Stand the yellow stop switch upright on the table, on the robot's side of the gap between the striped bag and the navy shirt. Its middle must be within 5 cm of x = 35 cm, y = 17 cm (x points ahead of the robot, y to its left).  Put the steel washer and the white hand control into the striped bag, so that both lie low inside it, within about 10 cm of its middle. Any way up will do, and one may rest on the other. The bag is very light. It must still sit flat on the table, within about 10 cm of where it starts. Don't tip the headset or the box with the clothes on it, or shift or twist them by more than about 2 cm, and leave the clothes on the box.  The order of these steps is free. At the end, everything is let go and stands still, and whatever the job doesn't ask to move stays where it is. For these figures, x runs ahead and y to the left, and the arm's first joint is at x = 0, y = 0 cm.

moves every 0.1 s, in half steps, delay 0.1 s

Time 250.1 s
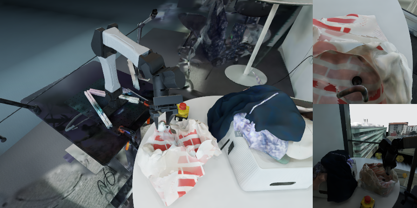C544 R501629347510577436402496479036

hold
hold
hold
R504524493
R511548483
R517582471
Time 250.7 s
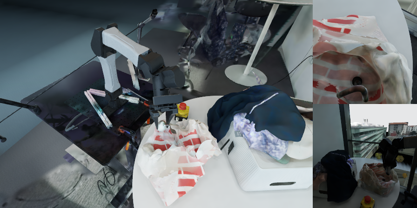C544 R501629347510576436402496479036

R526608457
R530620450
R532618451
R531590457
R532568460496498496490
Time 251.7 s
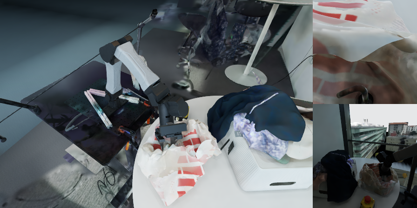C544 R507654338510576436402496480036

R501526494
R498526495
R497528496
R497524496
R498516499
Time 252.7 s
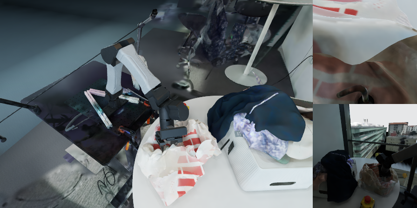C544 R507657337510577436402495479036

hold
R499500502500500500515
R499500502500500500515
R499500502500500500513
hold
R496502503
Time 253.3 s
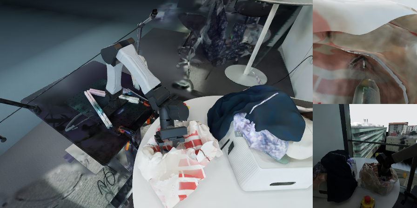C544 R507657337510576436402496479050

R496502503
R496502503
R493482510
R489462517
R482422531
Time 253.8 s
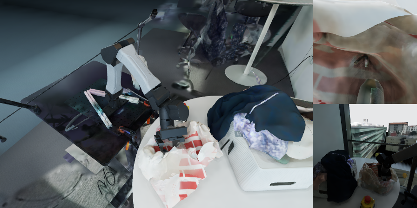C544 R507657337510577436402495479050

R477382542
R478356543
R485350544
R484374541
R476402544
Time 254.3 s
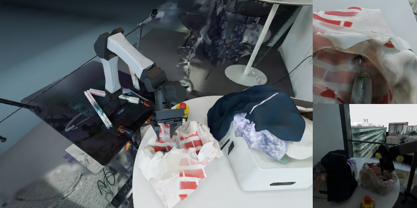C544 R504637343512576436402497478050

R472434537504504506500
R476450530504504506500
R485464521
R491470513
R495472509
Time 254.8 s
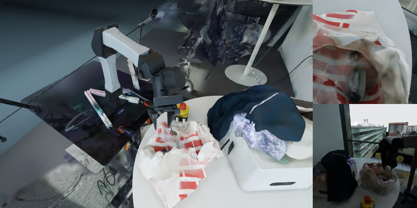C544 R501629347509578438402495479050

R499470506496502496500
R503468504496502496500
R504470502494502495500
R503480499496502496500
R500494500
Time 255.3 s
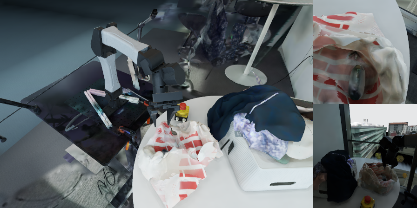C544 R501625348510577437402495479050

hold
R500506500
R500506500
R500506500
R501504498
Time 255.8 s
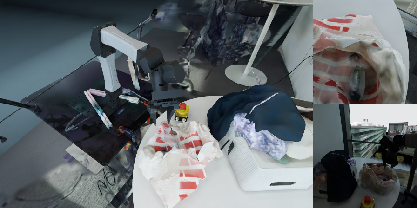C544 R500624348510576436402496480050

R501506498
R500504500
R500504500
R500504500
R500504500
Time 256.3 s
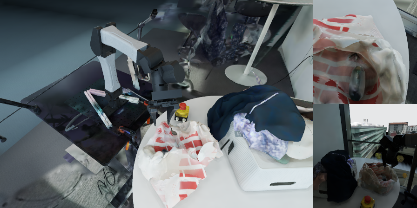C544 R500624348510576436402496480050

R500504500
R500504500
R500504500
R500504500
R500504500
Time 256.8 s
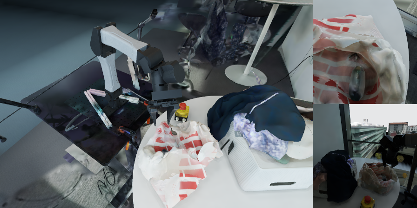C544 R500624348510576436402496480050

R500504500
R500504500
done
